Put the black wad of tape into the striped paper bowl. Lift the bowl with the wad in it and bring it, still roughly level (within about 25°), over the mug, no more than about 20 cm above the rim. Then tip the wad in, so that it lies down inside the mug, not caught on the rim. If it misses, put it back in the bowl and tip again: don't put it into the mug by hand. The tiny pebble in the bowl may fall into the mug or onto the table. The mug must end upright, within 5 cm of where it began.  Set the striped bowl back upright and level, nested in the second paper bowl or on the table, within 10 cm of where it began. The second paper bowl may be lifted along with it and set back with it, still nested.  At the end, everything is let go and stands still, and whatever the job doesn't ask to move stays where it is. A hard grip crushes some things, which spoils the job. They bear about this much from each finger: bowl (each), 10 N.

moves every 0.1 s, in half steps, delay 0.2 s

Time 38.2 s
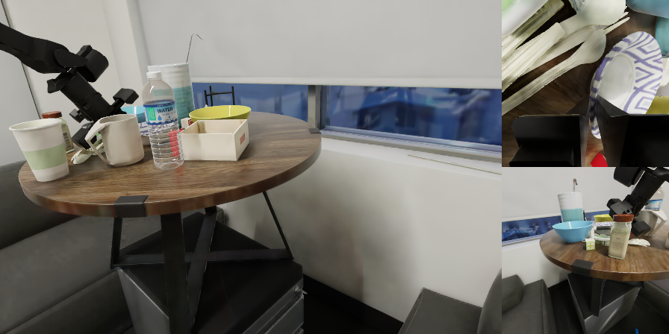C522 R416553443536584541556445562005

hold
R498500499498500499526
R500500500498500499526
R499498502500500500515
hold
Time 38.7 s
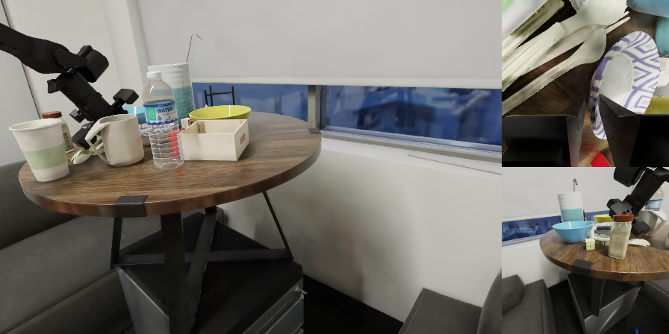C522 R416554443536584541556445562025

hold
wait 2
R497490497
R493484489
R491474488
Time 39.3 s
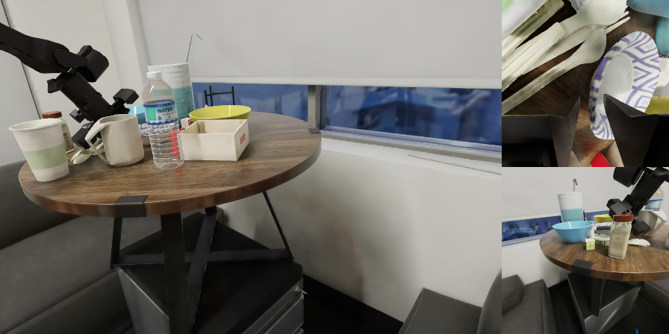C522 R416553443536584541556446562029

R491472490
R492472493
R491472490
R493474491
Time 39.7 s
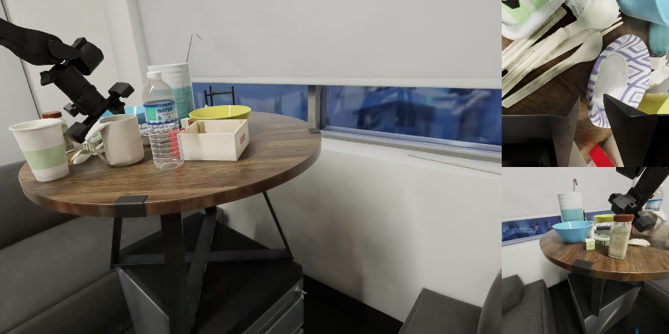C522 R415549441536584541556446563029

R494472494
R496472494
R497468497
R497468497
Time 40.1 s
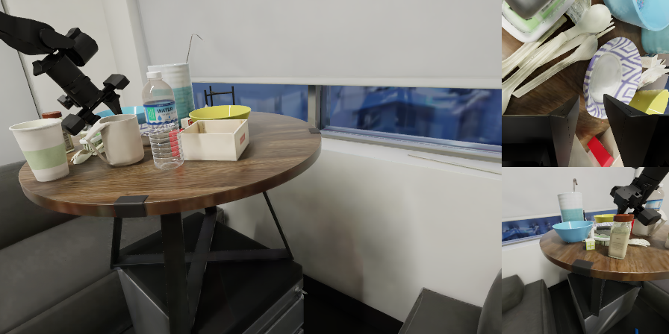C522 R413543439536584540556446563029

R497472497
R499474497
R498476499
R500484500
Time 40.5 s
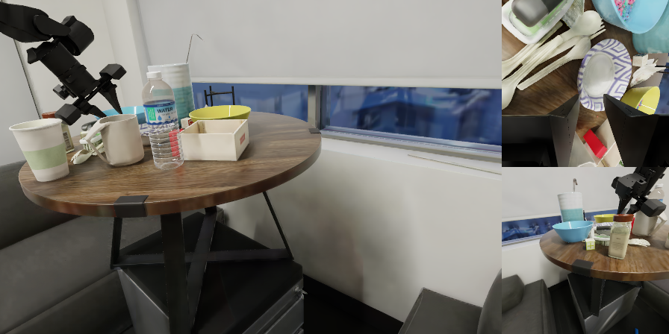C522 R413538439536584541556446563029

R502492501
hold
hold
hold
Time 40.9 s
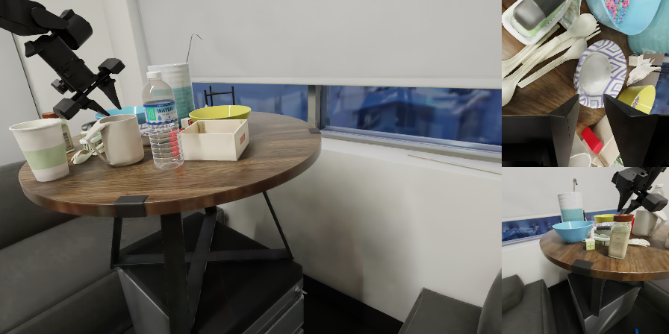C522 R413535439536584541556445563029

hold
R495480490506506508500
R483436464517518531500
R474396442525526549500
R474406446521524543500
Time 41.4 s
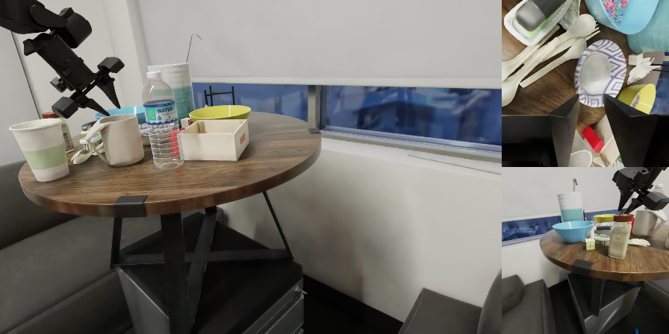C522 R412532438534584541560447559029

R486456474510512520500
R494492494
hold
hold
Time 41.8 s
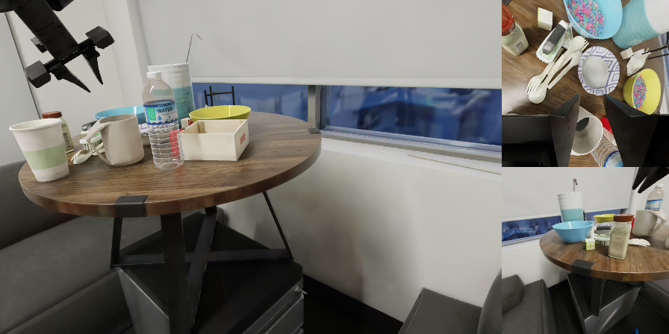C522 R409518430521585548579456544029

hold
hold
hold
hold
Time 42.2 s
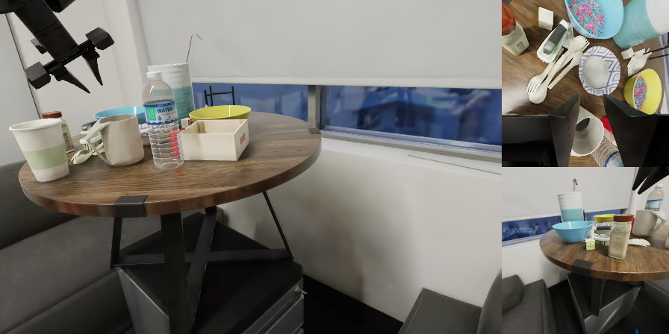C522 R409518430521585548579456544029

hold
hold
hold
hold
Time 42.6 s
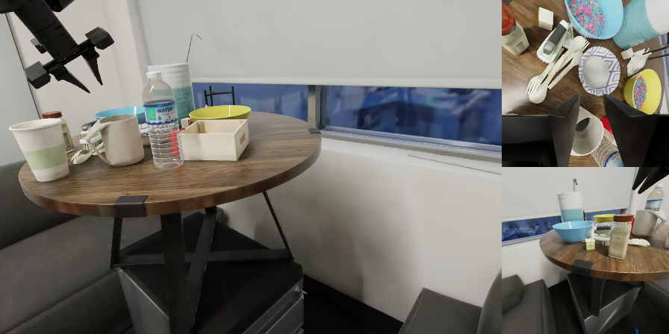C522 R409518430521585548578456544029

hold
hold
hold
hold
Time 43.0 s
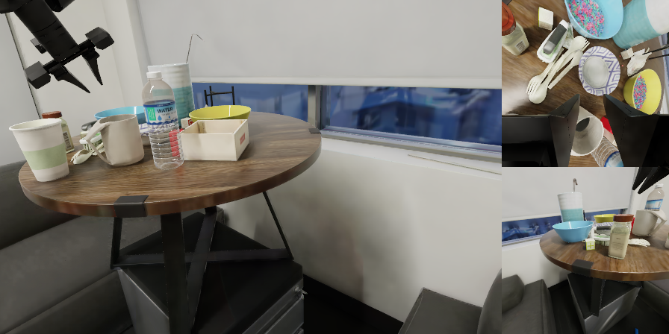C522 R409518430521585548578456544029

hold
hold
hold
hold
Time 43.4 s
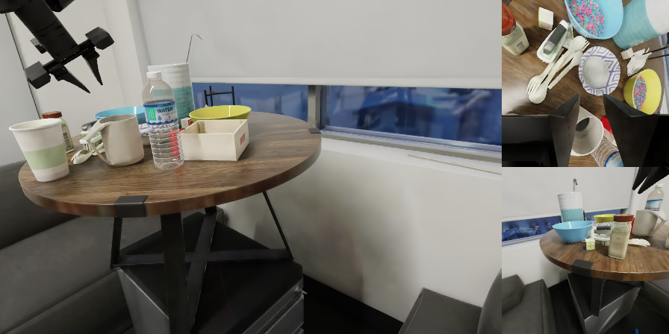C522 R409518430521585548578456544029

done
